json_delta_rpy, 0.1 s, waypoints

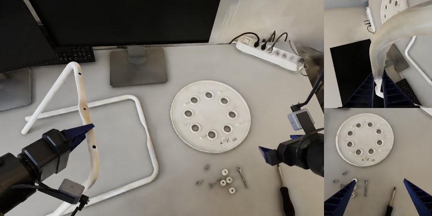R 348 -317 196, 55 16 -82, 26 -96 -1, 103. L 363 181 337, 62 -65 -43, -19 41 -89, 18. Camera 151 28 838, 46 -3 -89, -7 -100 0

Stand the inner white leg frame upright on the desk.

{"left": {"position": {"x": -18.7, "y": 21.3, "z": 50.0}, "rotation": {"roll": -9.8, "pitch": -4.2, "yaw": -0.7}, "grip": 0.00}}
